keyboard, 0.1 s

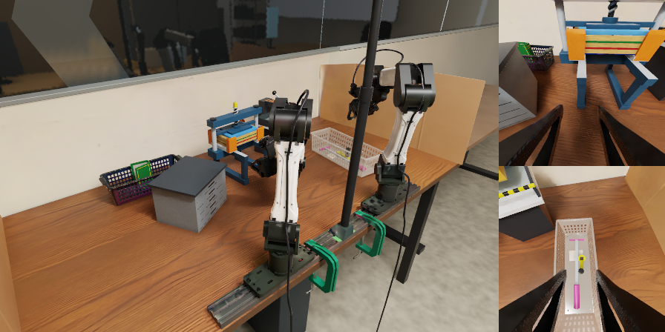R 437 441 1263, -28 78 57, 90 1 43, 40. L 28 530 1007, -65 34 67, 72 0 70, 50. Camera 646, 0 47 88, 100 1 0

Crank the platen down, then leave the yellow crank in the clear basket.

R> d1 x1
